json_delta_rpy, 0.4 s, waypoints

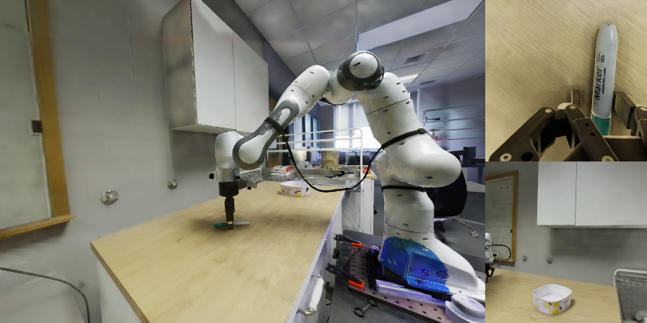R 523 264 12, 0 0 -100, -64 77 0, 42. Camera 124 713 286, 59 -81 -6, -81 -59 -4

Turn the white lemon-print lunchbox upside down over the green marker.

{"arm": {"position": {"x": -4.5, "y": -32.0, "z": 95.3}, "rotation": {"roll": -0.6, "pitch": 0.3, "yaw": -3.8}}}
